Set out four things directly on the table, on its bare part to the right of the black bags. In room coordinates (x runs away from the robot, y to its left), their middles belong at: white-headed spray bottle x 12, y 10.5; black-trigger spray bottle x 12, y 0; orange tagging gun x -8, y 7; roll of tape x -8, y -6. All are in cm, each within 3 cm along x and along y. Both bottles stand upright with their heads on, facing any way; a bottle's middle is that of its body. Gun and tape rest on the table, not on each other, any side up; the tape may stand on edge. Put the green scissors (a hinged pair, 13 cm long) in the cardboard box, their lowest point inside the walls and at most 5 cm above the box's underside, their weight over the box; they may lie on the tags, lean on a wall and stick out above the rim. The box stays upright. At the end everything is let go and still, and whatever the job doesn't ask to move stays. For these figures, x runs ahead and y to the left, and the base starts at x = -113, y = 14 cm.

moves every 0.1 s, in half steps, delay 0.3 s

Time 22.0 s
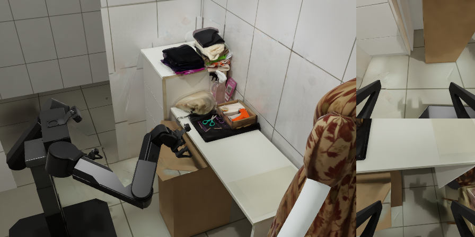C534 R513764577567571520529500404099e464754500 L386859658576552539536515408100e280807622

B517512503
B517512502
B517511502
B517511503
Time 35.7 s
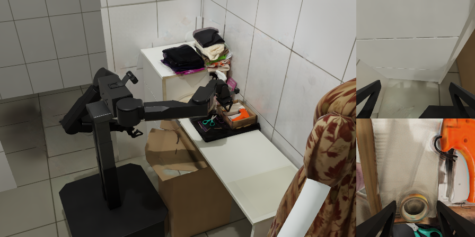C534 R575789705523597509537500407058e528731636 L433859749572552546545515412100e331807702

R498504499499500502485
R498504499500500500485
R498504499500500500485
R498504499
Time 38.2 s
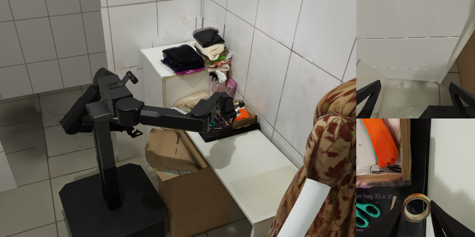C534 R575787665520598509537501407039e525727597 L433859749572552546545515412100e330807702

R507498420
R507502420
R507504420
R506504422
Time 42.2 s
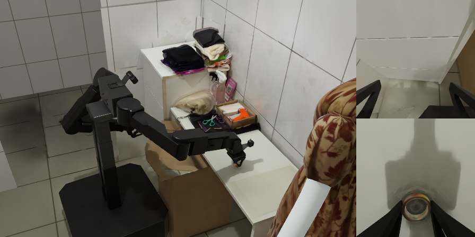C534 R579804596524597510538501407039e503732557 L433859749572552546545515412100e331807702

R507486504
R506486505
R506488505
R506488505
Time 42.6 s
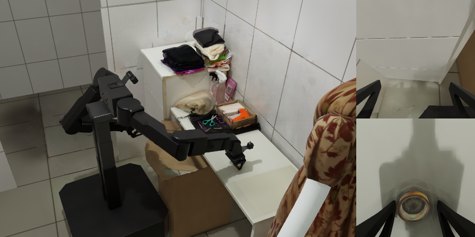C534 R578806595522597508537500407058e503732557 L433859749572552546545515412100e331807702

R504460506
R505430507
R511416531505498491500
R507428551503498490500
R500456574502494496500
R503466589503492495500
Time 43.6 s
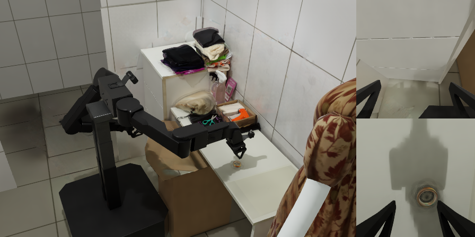C534 R579793604523597508533500406059e504729558 L433859749572552546545515412100e331807702

R501468595503492495505
R499468594503492495505
R497468593503494495500
R497470593504494497500
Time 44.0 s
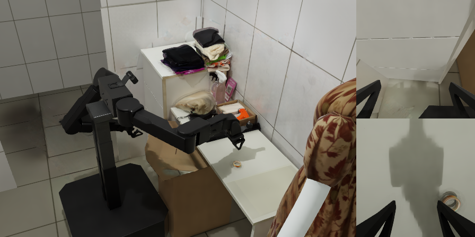C534 R579791616524597508534499406059e509729564 L433859749572552546545515412100e331807702

R497470593504492497500
R499468589503494495500
R500468588503494495500
R500468588503494495500
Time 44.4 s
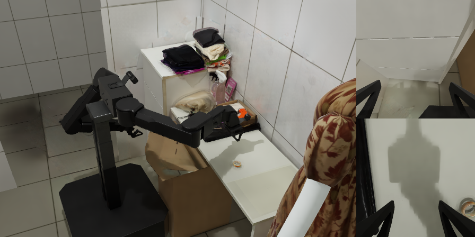C534 R579787633526596509535499406063e515727573 L433859749572552546545515412100e331807702

R500470588505496496500
R501468586505496496500
R503468582502496496505
R502466584502496496505
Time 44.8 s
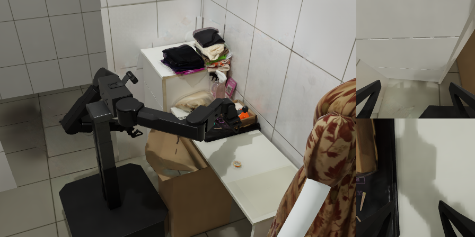C534 R579784648527596510536499407063e520726583 L433859749572552546545515412100e331807702

R504466585503498495500
R503468582503498495500
R501468581505496496500
R501468581505498496500
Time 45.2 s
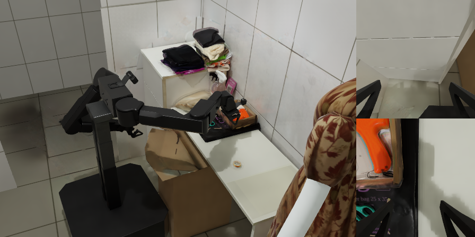C534 R579781662529595510536499407067e524725594 L433859749572552546545515412100e331807702

R502472553
R503480551
R505484547
R505484552
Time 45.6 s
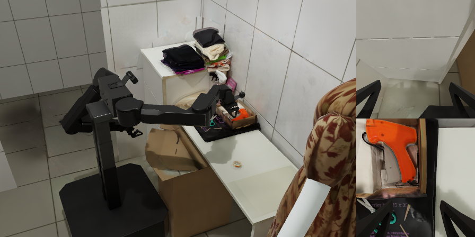C534 R579778676530595511537500407067e527724605 L433859749572552546545515412100e331807702

R497486541
R502498521
R507508513
R506514510
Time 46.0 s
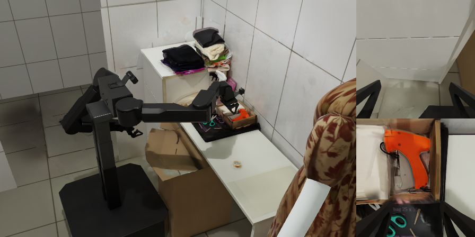C534 R580777683531594512537500407067e528723612 L433859749572552546545515412100e331807702

R500522513
R496526516
R496524516
R496522516
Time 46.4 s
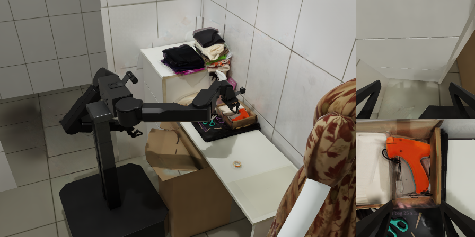C534 R582777684532594512536500407067e528724614 L433859749572552546545515412100e330807702

R497522514
R494518512
R494512512
R494506512
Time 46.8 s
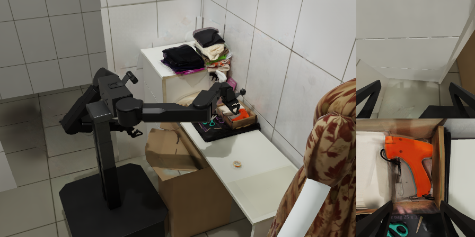C534 R583781685532594512536500407067e528725615 L433859749572552546545515412100e330807702

R494506512
R491506513
R491506513
R493506510
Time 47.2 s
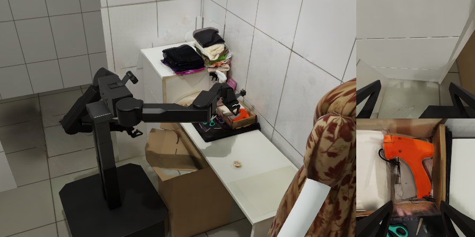C534 R583782685532594512536500407067e528726615 L433859749572552546545515412100e330807702

R495504504
hold
hold
hold
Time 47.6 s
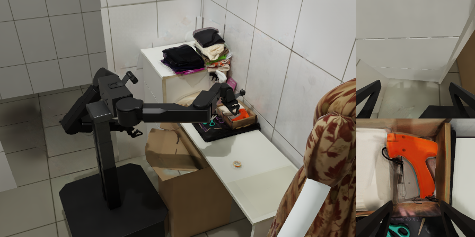C534 R582782686531594512537500407067e528726616 L433859749572552546545515412100e330807702

R504520502501496498500
R506538501
R505546494497498501500
R510536494
R515520497
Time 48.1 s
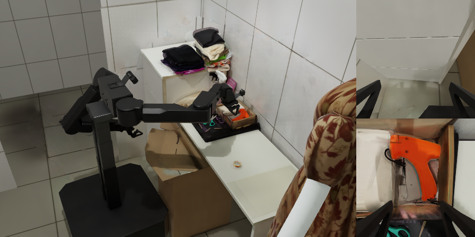C534 R583783687532594514539501408067e529727616 L433859749572552546545515412100e330807702

R512518499
R510516498
R508514497
R508516497
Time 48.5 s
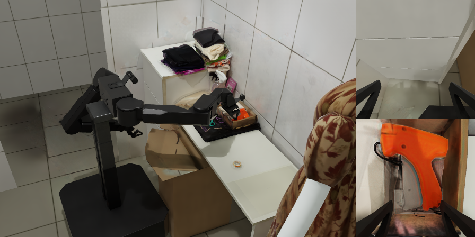C534 R584791688531594514540501408067e529731617 L433859749572552546545515412100e330807702

R506520497
R505526496
R503524495
R499524493
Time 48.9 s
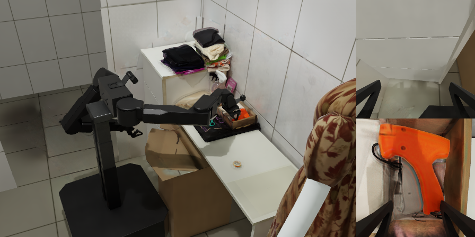C534 R585792688532594515540501408068e529732618 L433859749572552546545515412100e330807702

R497524492
R497524492
R497524492
R497524492
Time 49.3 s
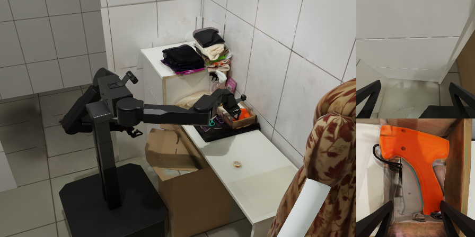C534 R586792689533593516540502408068e529733619 L433859749572552546545515412100e330807702

R497524492
R497524492
R497524492496500503480
R497524492496500503480
R495524493495500504490
R492524494495500504500
R492522494
R492522494
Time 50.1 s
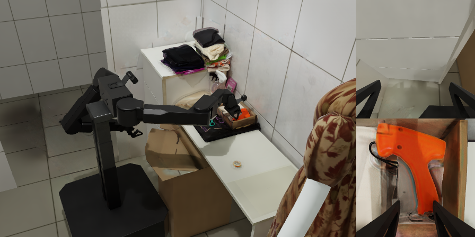C534 R587792688533593515539501408047e529733619 L433859749572552546545515412100e331807702

R492522494
R492522494
R494522495
R494522495
R492522494
R492522494
R492522494
R494522495
R495506497
R496488500
R488462496496502503527
R486438493498504499527
R493440496500500496515
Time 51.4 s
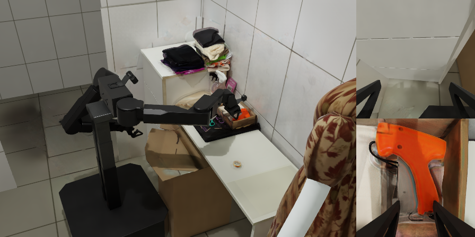C534 R586792688532594515539501408047e529733619 L433859749572552546545515412100e331807702

R505448498502500492500
R513468489501502494500
R510476489
R511476488
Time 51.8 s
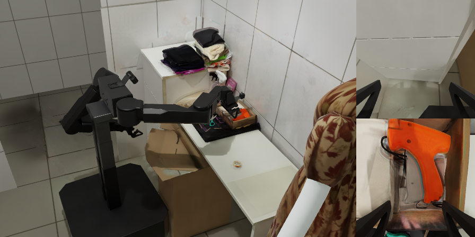C534 R583788689530595513538501408073e529730619 L433859749572552546545515412100e331807702

R510476489
R511476492
R506480496
R503492499
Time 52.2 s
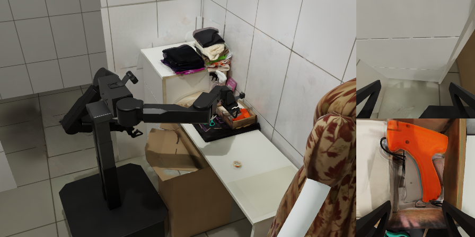C534 R583788688530595513538500407073e529730619 L433859749572552546545515412100e331807702

hold
hold
R504516500
R509528500
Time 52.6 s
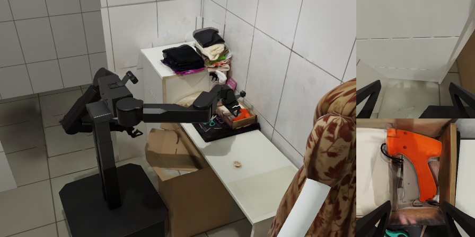C534 R584785688532594513538500407073e529728618 L433859749572552546545515412100e331807702

R507538499
R505548498
R502546501499502506500
R500538504
R500532509
